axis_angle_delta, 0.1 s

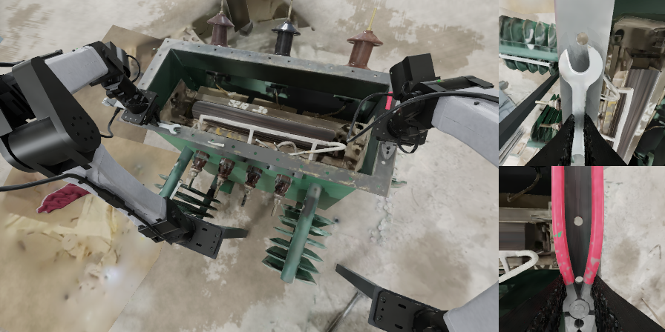R 402 -145 870, 22 -9 -97, 0 -100 9, 30. L 264 506 882, -7 0 -100, 100 0 -7, 12. Camera 79 27 1461, 22 24 -94, 33 -93 -16

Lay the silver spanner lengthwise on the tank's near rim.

right position: 0.0 0.0 -0.3; rotation: 0.40 -0.53 0.74 0.5; gripper: 0.7
left position: 0.0 0.0 -0.4; rotation: -0.98 0.07 0.17 0.2; gripper: 0.0
